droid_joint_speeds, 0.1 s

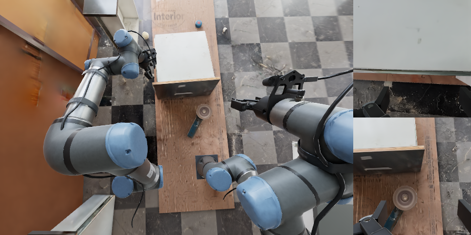R joints -71 -55 -113 -77 81 15, 376 -307 545, 45 -2 -89, 0 -100 2, 88. L joints -85 -121 -87 -62 75 90, 681 105 225, 1 -26 -97, -100 -6 0, 87. Camera 267 -24 975, 11 -3 -99, -5 -100 2

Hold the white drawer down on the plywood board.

[0.00, 0.00, 0.00, 0.00, 0.00, 0.00, 0.00, -0.06, -0.07, -0.02, 0.11, 0.00, -0.06, 0.01]
